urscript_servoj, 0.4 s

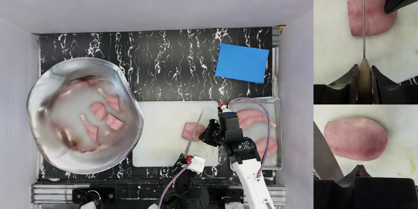R joints 10 100 72 -54 -15 32, 303 -191 78, 8 27 -96, -33 -90 -28, 0. L joints -72 113 85 -29 -35 -38, 218 -113 95, 69 -26 -68, -36 -93 -1, 20. Camera 455 0 852, -2 1 -100, 0 -100 -1
servoj([0.1700, 1.7490, 1.2578, -0.9473, -0.2648, 0.5546]) # right
rq_move(255) # right
servoj([-1.2578, 1.9645, 1.4777, -0.5002, -0.6157, -0.6606]) # left
rq_move(197) # left

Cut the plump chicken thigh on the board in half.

servoj([0.1557, 1.8102, 1.2627, -0.9078, -0.2756, 0.4906]) # right
rq_move(253) # right
servoj([-1.2660, 2.0804, 1.6443, -0.6312, -0.6367, -0.7609]) # left
rq_move(255) # left
